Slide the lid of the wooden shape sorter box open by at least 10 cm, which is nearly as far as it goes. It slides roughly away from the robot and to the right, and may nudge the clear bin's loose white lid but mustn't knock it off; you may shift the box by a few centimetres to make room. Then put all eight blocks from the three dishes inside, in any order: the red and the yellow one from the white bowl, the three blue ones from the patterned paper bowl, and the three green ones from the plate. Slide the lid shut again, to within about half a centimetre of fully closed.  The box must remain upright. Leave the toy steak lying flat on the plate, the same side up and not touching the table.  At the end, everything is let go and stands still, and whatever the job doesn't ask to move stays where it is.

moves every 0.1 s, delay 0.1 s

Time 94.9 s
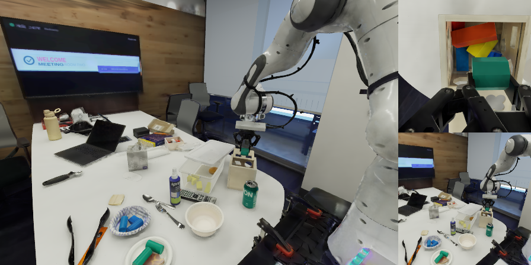C519 R563601467501600500403501526041e580460378

R502508510
R501508510
R501507510
R501507508
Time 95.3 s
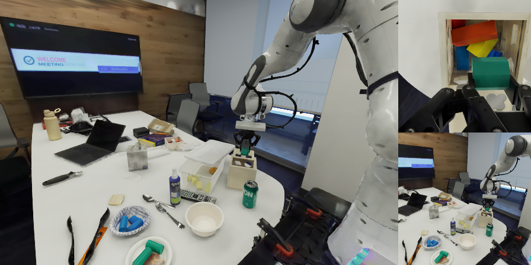C519 R563601468501600500404501526041e580460379

R501505506
R500503503
R498501501
R497499499
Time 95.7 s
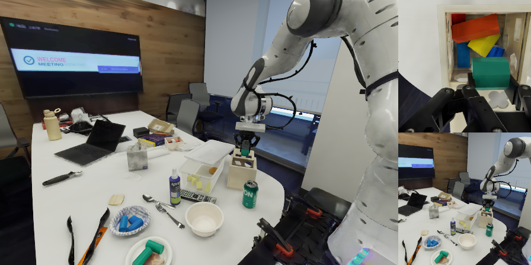C519 R564603470501600500404501527041e580462381

R498498498
R499498498
R500498498
R501498499
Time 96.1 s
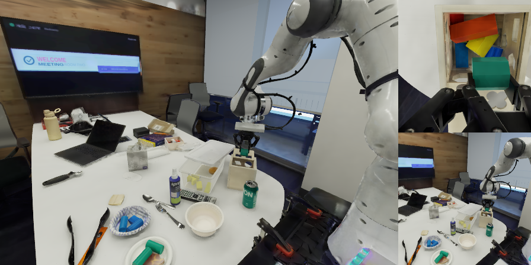C519 R563603469500600499404501527041e580463382

R501498499
R500498499
R500498498
R500498498
R500512504
R500526510
R501531512
R501538513
R500541514
R500541514
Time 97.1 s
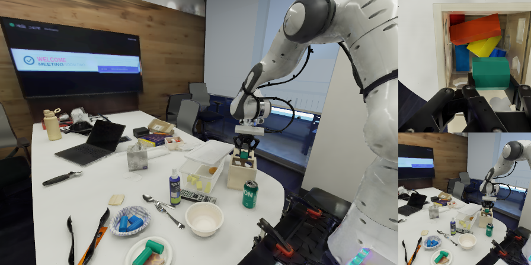C519 R564610470500600498404501527041e579467385

R499539514
R500532513
R500528512
R500524511
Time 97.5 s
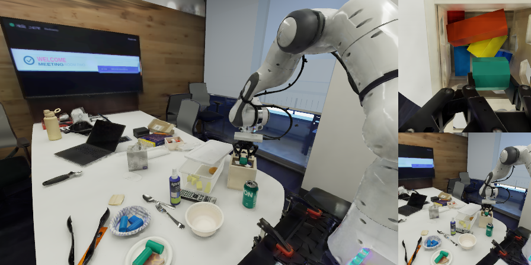C519 R564619471501600498404501527041e578472389

R500521510
R500519509
R500518508
R500518508
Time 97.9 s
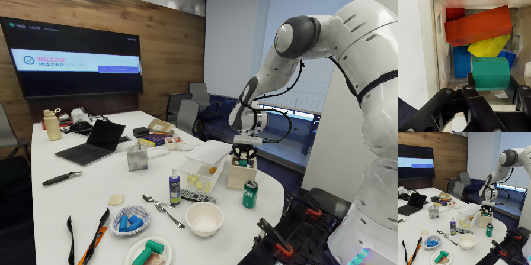C519 R564622472501600498404501527041e578475391

R500518507
R500518507
R500515507
R500513507
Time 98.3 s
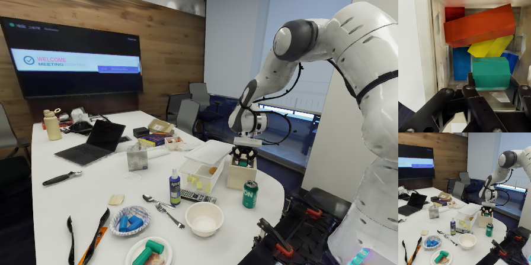C519 R564625472501600498404501527040e578477392

R500510507
R500509507
R500508507
R500508507
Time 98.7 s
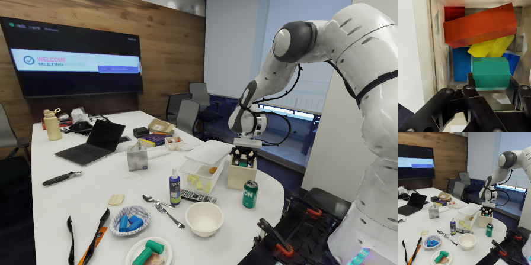C519 R564626472500600498404501527040e578478393

R500508506
R500506504
R500503502
hold
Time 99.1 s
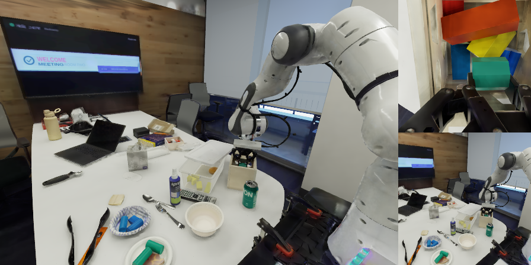C519 R564628473501600500404501527040e577479393

hold
R500498500
hold
hold
